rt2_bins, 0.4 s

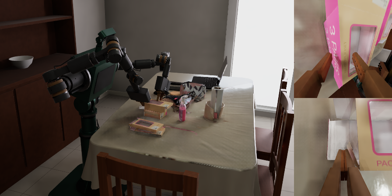R 290 105 77, 9 52 -85, 99 -16 0, 0. L 379 173 95, -8 -50 -86, -16 -85 50, 32. Camera 961 -1679 819, -32 88 -34, 94 34 0

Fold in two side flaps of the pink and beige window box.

0 130 129 128 128 128 128 255 128 128 128 128 128 128 142
